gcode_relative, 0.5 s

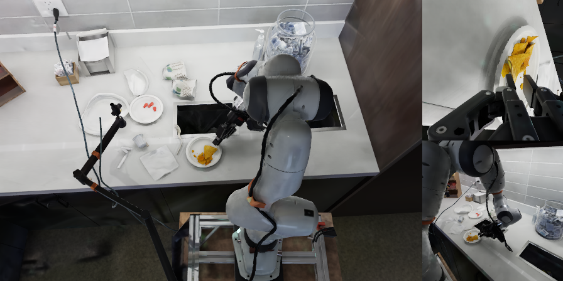R 373 148 39, -54 59 -60, -40 45 80, 17. Camera -231 168 1257, 45 0 -89, 1 -100 0

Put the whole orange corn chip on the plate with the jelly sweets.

G91 G1 X-7.2 Y8.0 Z-10.1 A0.0 B0.0 C0.0 S18.1
